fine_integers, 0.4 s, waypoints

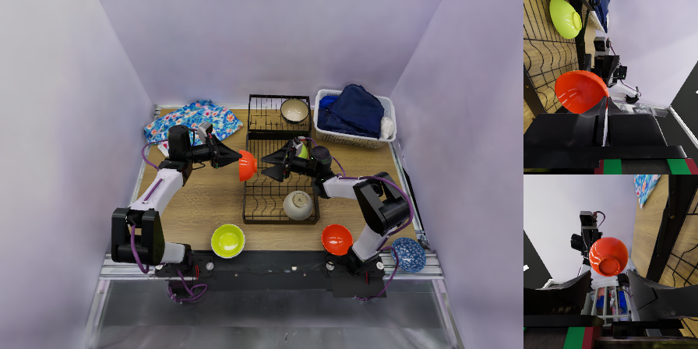R 308 17 193, 33 94 -2, -3 -1 -100, 76. L 311 110 248, 35 -92 -18, 9 -16 98, 5. Camera -162 36 949, 49 -1 -87, 0 -100 1
30780,1742,19345,-15727,2894,-2433,7614,31064,10993,24819,17221,3414,2478,464

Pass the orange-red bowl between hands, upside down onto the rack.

30523,4033,19622,-15579,3172,-2758,7746,31171,11056,24947,17241,3404,2571,0
